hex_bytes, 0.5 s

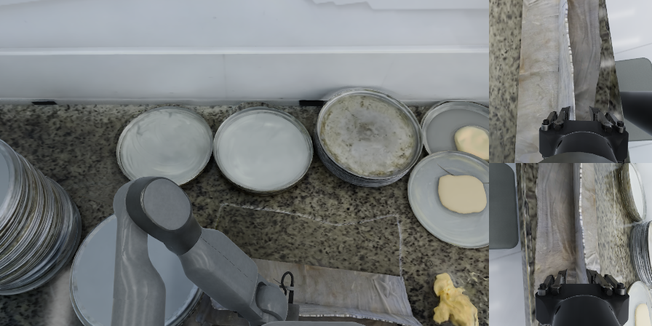R 430 1204 95, -17 69 70, 9 -70 71, 39. L 86 1187 132, 18 98 5, -12 7 -99, 40. Camera 1268, 0 89 46, 100 0 0

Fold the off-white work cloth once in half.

8138356728048078088017FB7FD65F7F47FB8017EA
